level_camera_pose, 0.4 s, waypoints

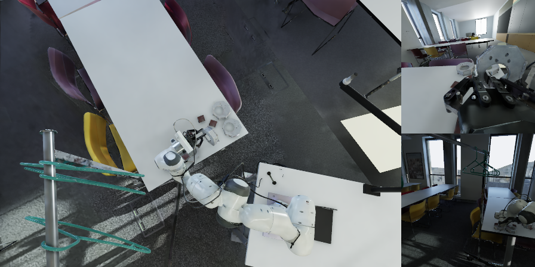R 17 1328 364, 77 16 61, 60 12 -79, 23. Camera 1442, 0 97 26, 100 0 0
R504832341577516561560512421023

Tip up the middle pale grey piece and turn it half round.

R507834340561565545553508415000
